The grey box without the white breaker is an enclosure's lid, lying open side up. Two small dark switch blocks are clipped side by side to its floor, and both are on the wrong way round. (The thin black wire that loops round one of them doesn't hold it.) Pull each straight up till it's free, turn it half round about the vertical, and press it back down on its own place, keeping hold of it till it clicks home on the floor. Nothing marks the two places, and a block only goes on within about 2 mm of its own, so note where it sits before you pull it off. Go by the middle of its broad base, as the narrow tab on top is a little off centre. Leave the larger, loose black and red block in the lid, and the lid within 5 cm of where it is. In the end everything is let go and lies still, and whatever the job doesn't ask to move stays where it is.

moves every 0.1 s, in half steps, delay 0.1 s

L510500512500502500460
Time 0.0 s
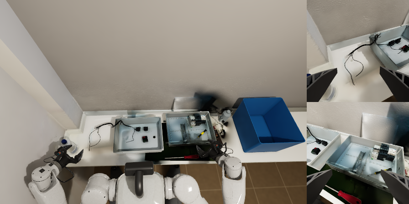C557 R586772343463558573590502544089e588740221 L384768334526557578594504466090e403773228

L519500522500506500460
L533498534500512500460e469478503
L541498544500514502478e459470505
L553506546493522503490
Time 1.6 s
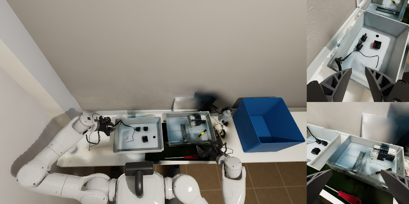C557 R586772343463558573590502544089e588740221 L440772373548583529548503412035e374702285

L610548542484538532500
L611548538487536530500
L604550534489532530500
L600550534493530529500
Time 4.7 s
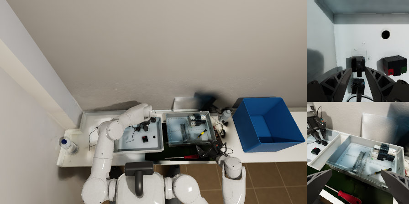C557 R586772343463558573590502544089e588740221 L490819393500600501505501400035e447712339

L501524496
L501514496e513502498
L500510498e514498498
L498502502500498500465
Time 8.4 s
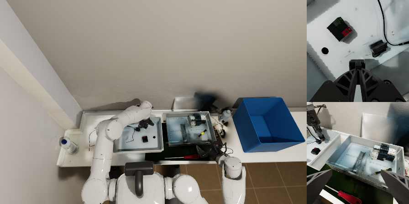C557 R586772343463558573590502544089e588740221 L489812393500600501416499554009e447706338

L499506496498582500493
L494506497498586502493
L494514497498590502493e532488493
L491522494497590504493e540490493
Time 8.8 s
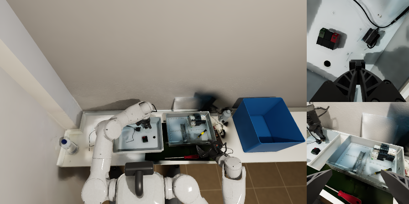C557 R586772343463558573590502544089e588740221 L490812393502600501445500583009e445708339

L487524496501566506493
L492526501501540504493
L496524497500520502493
L498522498
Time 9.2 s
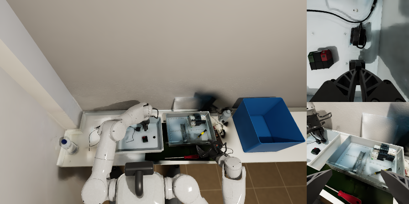C557 R586772343463558573590502544089e588740221 L489818393500600500493500600009e451708338

L500514498
L500510498
L500506500
hold
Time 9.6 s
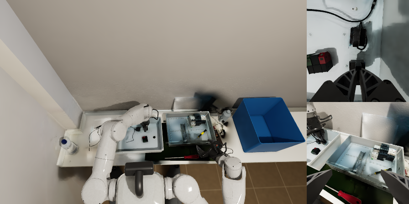C557 R586772343463558573590502544089e588740221 L489820393500600500494500600009e452709338

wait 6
L502502498
L502502498
L503502496
L502504498
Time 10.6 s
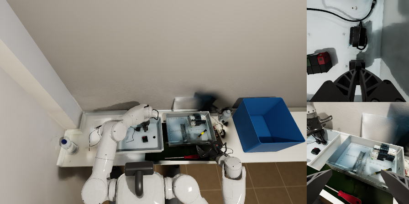C557 R586772343463558573590502544089e588740221 L489820393500600500495500600009e452710338

L502506498
L502506498
L500504498
L498504498
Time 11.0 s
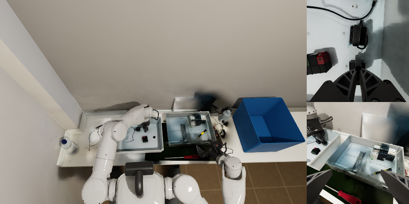C557 R586772343463558573590502544089e588740221 L490821393500600500495500600009e452711338

L498506500
L500508498
L500506498
L501506496
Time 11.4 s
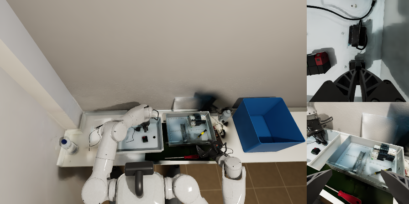C557 R586772343463558573590502544089e588740221 L489822393500600501494499600009e452711339

L501508496
L501508496
L501508496
L501506496
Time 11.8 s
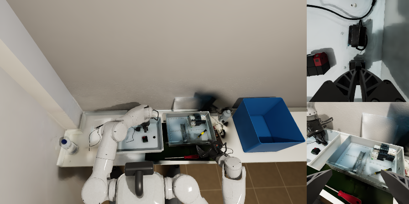C557 R586772343463558573590502544089e588740221 L489823393500600501494499600009e452712339

L501506496
L501506496
L500500500
hold
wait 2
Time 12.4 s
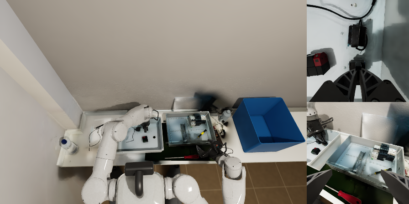C557 R586772343463558573590502544089e588740221 L489823393500600500494500600009e452712339

hold
L500502500500500500527
L500500500500500500527
L500500500500500500519
hold
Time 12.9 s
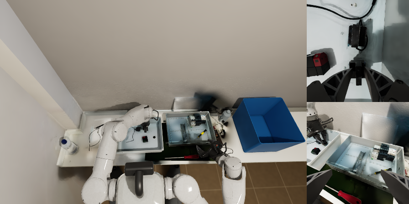C557 R586772343463558573590502544089e588740221 L489823393500600500494500600032e452712339

hold
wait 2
L500492500
L500484500
L494470501
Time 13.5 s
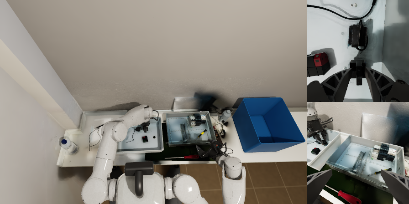C557 R586772343463558573590502544089e588740221 L489823393500600500495500600033e452711339

L488460500500502500500
L472456499500506500500
L460458499500508498500
L447468499500510500500
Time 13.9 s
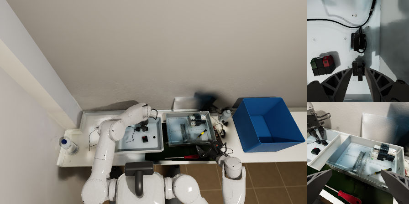C557 R586772343463558573590502544089e588740221 L487817392500600500497500600033e450706338

L443476498502510500500
L456488496500508500500
L466492498
L480496499500502500500
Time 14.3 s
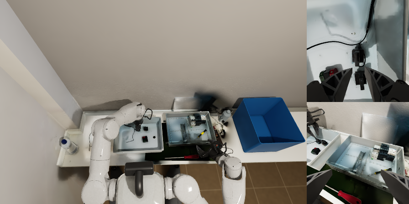C557 R586772343463558573590502544089e588740221 L476812391500600500505500600033e443700336

L488498500
L496498501
hold
hold
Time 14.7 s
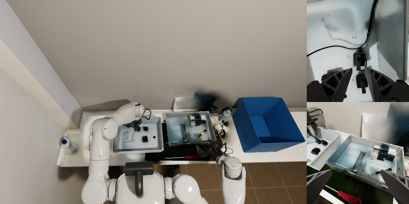C557 R586772343463558573590502544089e588740221 L474812391500600500506500600033e442699336

hold
L498506502
L498514502
L498528500
L500536498
L501540496
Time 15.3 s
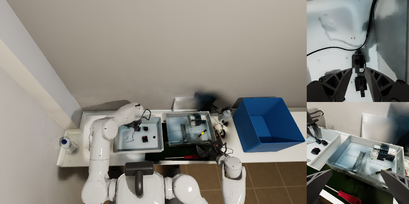C557 R586772343463558573590502544089e588740221 L474815392500600501506499600033e442700337

L500538498
L500530498
L501522496
L500514498
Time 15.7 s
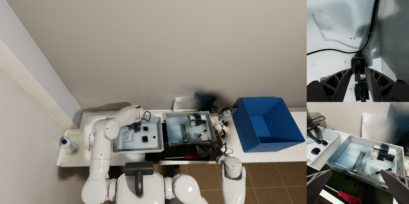C557 R586772343463558573590502544089e588740221 L474822392500600500506500600033e442705338

L500508498
L502504500500502500467
L502504500500502500467e510498500
L500504498500500500481
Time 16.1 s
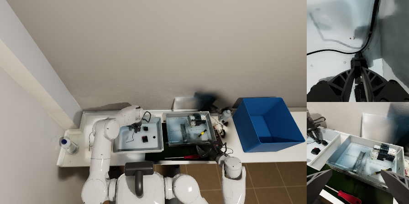C557 R586772343463558573590502544089e588740221 L474823392500600500506500600020e443706338

L500502500500500500492
L500502500500500500492
L500502500500500500492
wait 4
L500500498
L500498498
L500496500
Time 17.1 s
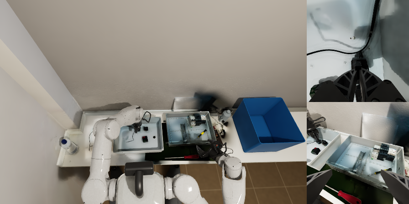C557 R586772343463558573590502544089e588740221 L474823392500600500506500600009e444706338

L500494500
L500488500
L500484500
L500472500
